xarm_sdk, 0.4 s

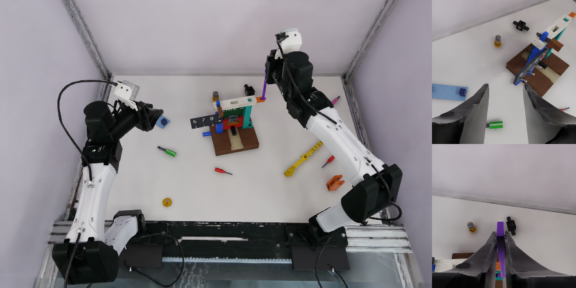R 447 -125 383, 97 19 -15, 19 -98 -2, 8. L 319 231 320, 82 -55 -14, -54 -83 11, 36. Camera -185 27 990, 49 1 -87, 1 -100 -1
right.set_servo_cartesian([446.7, -125.3, 383.1, -173.1, -81.2, 4.3])
right.set_gripper_position(77)
left.set_servo_cartesian([318.6, 230.6, 319.8, 142.4, -79.7, 4.1])
left.set_gripper_position(347)

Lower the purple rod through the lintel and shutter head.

right.set_servo_cartesian([430.6, -75.8, 423.6, -19.2, -87.2, -149.8])
right.set_gripper_position(0)
left.set_gripper_position(344)
